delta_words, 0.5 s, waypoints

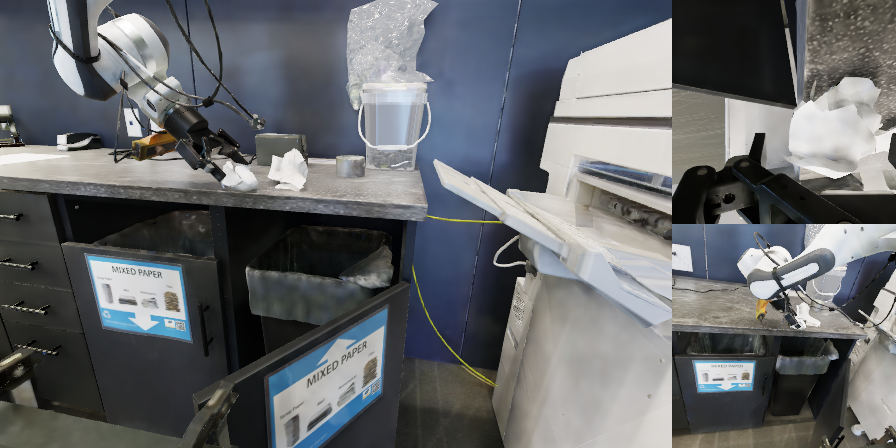R -214 124 711, 71 69 -12, 27 -11 96, 88. Camera 162, 1 31 95, 100 -2 0

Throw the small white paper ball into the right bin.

R right 4 down 5 away 4 tipaway 2 ccw 1 close 65
